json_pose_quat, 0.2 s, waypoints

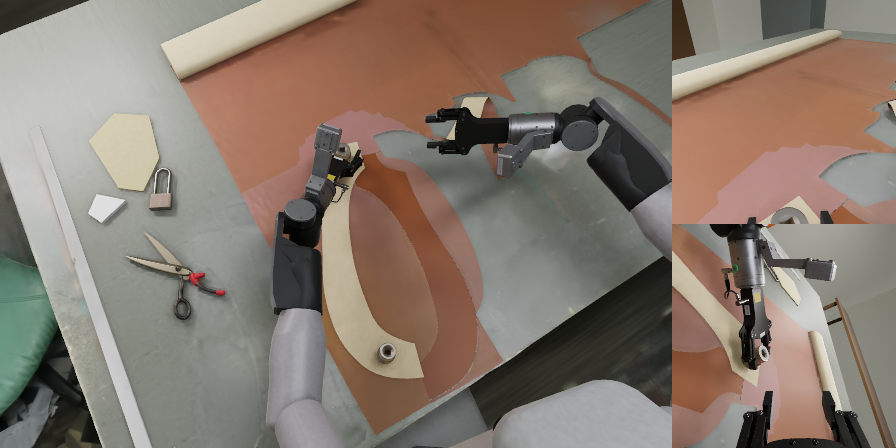R 608 -162 173, 48 84 -27, 55 -4 83, 46. L 710 -9 36, 71 -58 -40, -64 -77 -1, 61. Camera 154 210 959, 39 -14 -91, -34 -94 0
{"right": {"position": [0.608, -0.162, 0.173], "rotation": [0.003, -0.397, -0.691, -0.604], "gripper": 0.046}, "left": {"position": [0.710, -0.009, 0.036], "rotation": [0.184, 0.785, -0.285, 0.518], "gripper": 0.061}}

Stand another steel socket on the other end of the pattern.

{"left": {"position": [0.709, -0.009, 0.034], "rotation": [0.184, 0.786, -0.285, 0.517], "gripper": 0.066}}
